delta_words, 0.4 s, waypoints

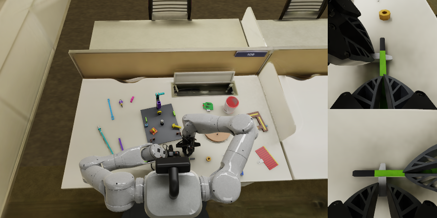R 163 1257 366, 2 87 -49, -100 -1 -7, 11. L 121 1258 333, 69 72 5, 7 1 -100, 10. Camera 1272, 1 87 48, 100 -1 0

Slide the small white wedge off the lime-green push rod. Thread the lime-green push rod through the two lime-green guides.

R away 18 tipaway 0 close 11 L tipaway 0 close 10
